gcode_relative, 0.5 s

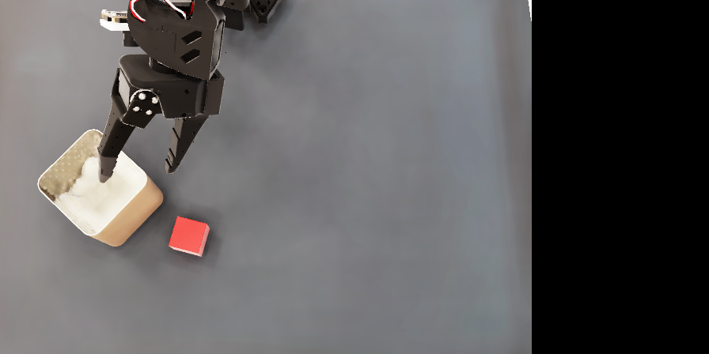R 213 -64 116, 62 -18 -76, -23 89 -39, 45. Camera 334 28 551, -24 1 -97, 0 100 1

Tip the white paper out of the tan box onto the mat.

G91 G1 X15.2 Y-19.9 Z-2.9 A24.6 B-6.3 C-31.8 S32.1
